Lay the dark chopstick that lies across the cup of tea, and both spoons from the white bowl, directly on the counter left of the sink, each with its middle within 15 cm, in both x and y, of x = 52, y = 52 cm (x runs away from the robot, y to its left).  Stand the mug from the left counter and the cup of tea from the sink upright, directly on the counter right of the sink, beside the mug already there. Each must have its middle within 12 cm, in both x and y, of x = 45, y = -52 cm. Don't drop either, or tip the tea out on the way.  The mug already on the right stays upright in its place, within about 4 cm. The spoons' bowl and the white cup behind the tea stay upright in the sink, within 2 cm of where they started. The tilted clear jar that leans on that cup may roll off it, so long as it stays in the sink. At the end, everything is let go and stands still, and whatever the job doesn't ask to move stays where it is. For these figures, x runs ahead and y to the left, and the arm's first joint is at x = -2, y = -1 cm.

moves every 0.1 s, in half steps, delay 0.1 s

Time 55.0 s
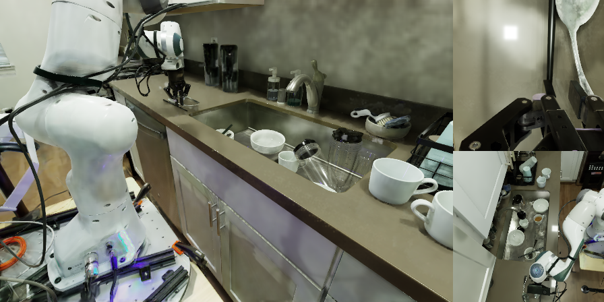C530 R440586516499600501577500563022e441479402

R499512470497492499500
R501510477499492498500
R500506479499492498500
R500506479499492498500
R500506479499492498500
R500506479499492498500
R500506479499492498500
R500506479499492498500
R500506479499492498500
R500506479499492498500
R500506479499492498500
R500506479499492498500
R500506479499492498500
R500506479499492498500
R500506479499492498500
R500500484499492498500
R498496488499492498500
R497496486499492498477
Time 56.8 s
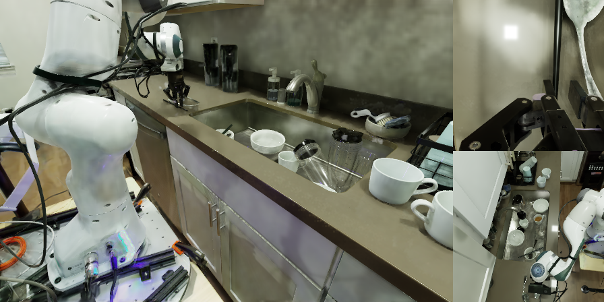C530 R440587514499600500577501563022e441479402

R497498486499492498477
R497498486499492498479
R496498484499492498490
R496498484499492498495
R494498485499492498495
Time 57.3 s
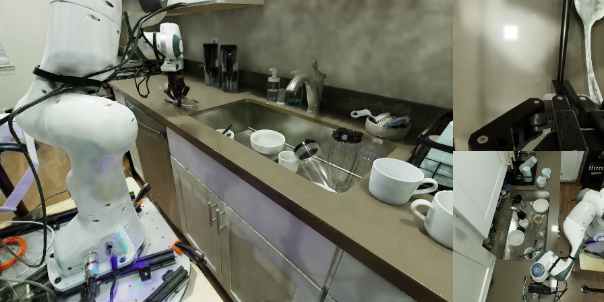C530 R440587515499600500577500564005e441478402

R489496481499492498495
R487496477499490498495
R484496477499490498495
R484494477499490498495
R488496479500492500495
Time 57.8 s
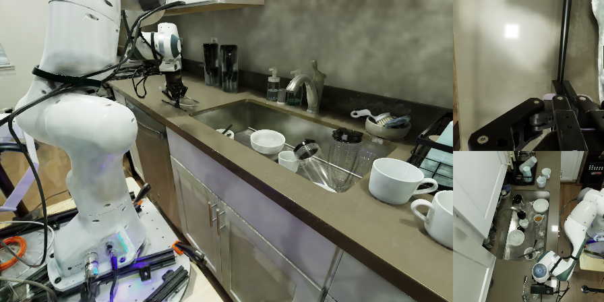C530 R437587512499600500574501567005e440477401

R491496480502492499495
R496496484
R498496488
R499498489500498500521
R502498492500498500521
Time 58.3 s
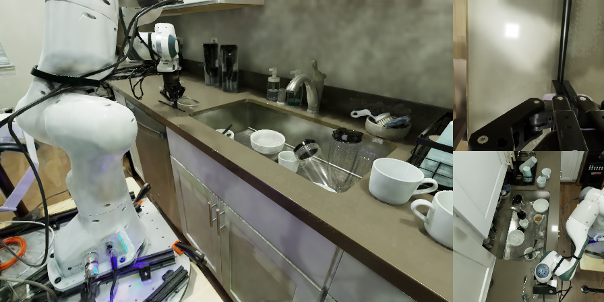C530 R436587511499600500572500570005e440476399

R503498494500498500520
R506498494500500500511
R507498496
R508498498
R506498499
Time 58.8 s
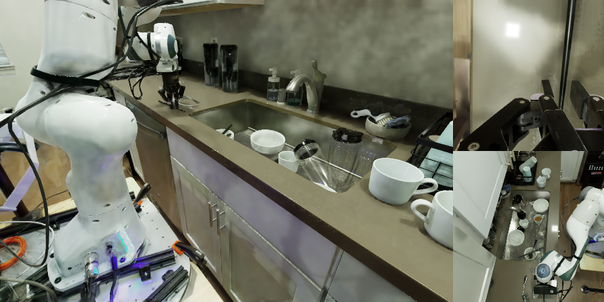C530 R435587510499600500571501570026e440476399

R506498499
R503498498
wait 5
R502464499
R503432498
R538420469499490503500
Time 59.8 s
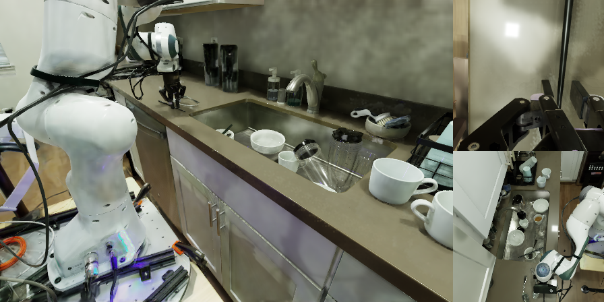C530 R437586510500600501572500570026e440474396

R570418437498478504500
R605434406497470506500
R624450386497464506500
R628462374497462506500
R626464373497460506500
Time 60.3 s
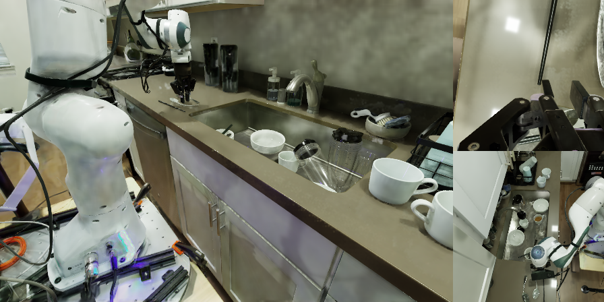C530 R456576497496600500558502581026e440468386

R621464373497460506500
R619462377497460506500
R618460380498460508500
R619460382498460508500
R619460386499460510500
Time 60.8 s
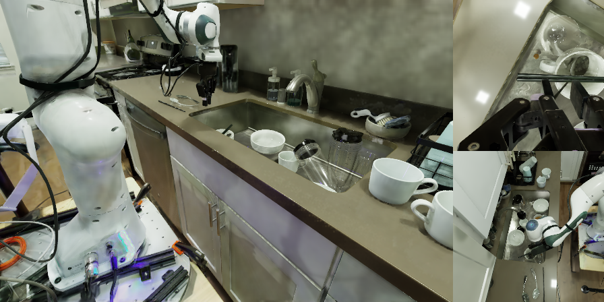C530 R483573473492600498536505593026e440464374

R620462388499460510500
R619462391499458510500
R619462393499458510500
R620472395499458510500
R623480400497458511500
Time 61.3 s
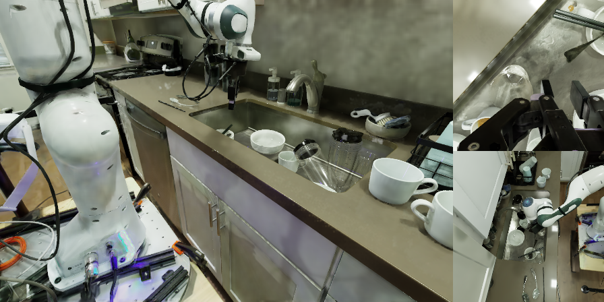C530 R508569450488599495511506599026e443463368

R625506404497462511500
R626532410496468509500
R625566417495474507506
R623590425494476506506
R611610444495480503508
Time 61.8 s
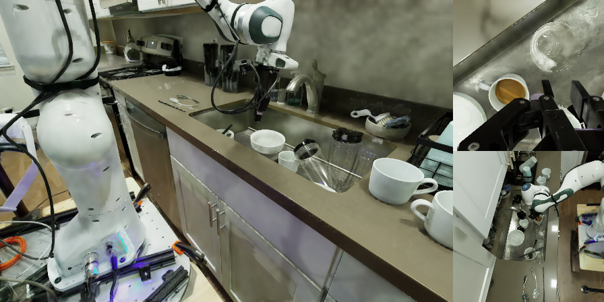C530 R529577429483598494492505600030e451465368

R597622461496482500500
R572628482496488500500
R554630497496492498500
R540616509496494498500
R530600513496496498500
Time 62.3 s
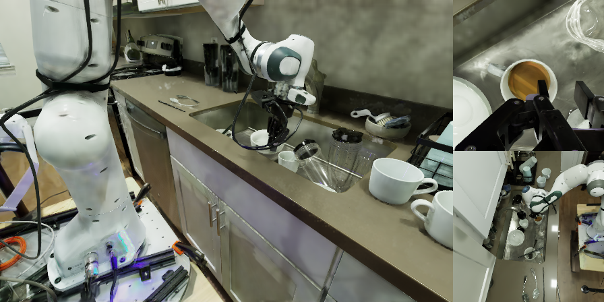C530 R539601422482598492486505599033e464471372

R526562513496496498500
R526528513497496495500
R528504512497496495500
R526492513497496495500
R525492511497496495500
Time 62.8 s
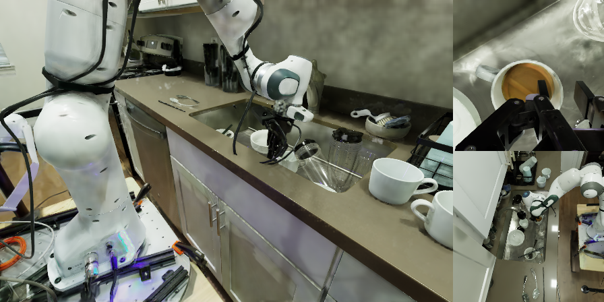C530 R539610422482598492486505599033e469475375

R522492510497496495500
R518496511
R511500507
R505504504
R503504501
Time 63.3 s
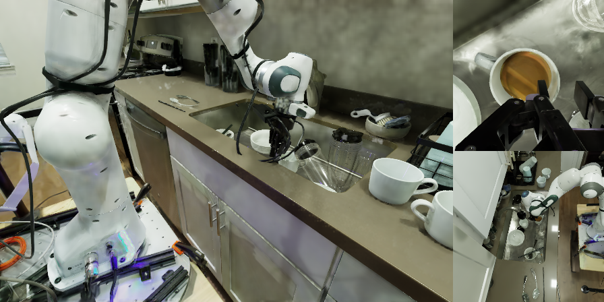C530 R542609424485598491483506598033e469476376

hold
hold
R496498498
R496498498
R495498499
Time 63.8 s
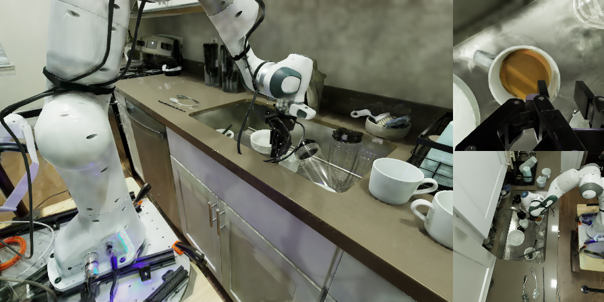C530 R543609424485598491484507598033e470476376

R495498499
R496498498
R496496498
R499496498
hold
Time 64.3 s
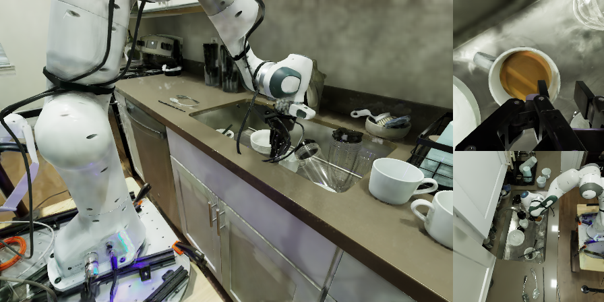C530 R542609423484598490484507599033e470477377

hold
R498516501
R498536501
R498556501
R499572503
R504572507
R507566508
R508550509
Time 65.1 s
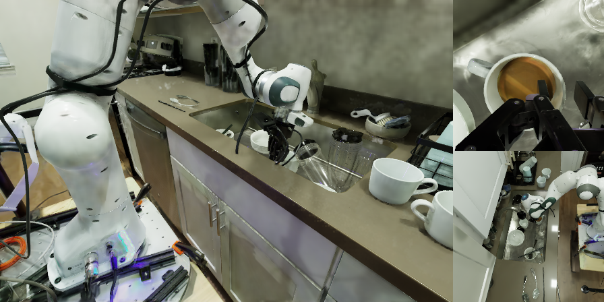C530 R541618423482598489484508598033e473480378

R509538508
R510526510502500496466
R510522510502500496466
R512518509504500495469
R512518509504500495479
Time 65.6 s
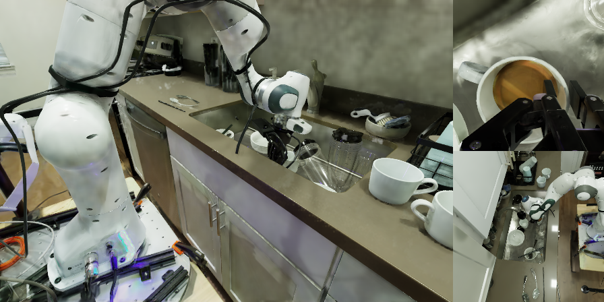C530 R541622423482598489484508598011e475482380

R510516510504500495488
R507516508502500496492
R507506508502500496492
R507494508502500496492
R504474507
R503456505
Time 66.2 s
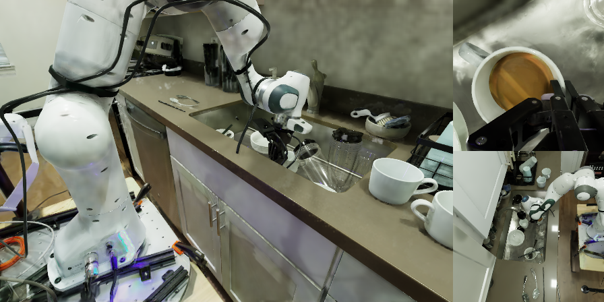C530 R541621423483598489484508598008e474481379

R498424501
R492396498
R486370492
R483352487
R483346482
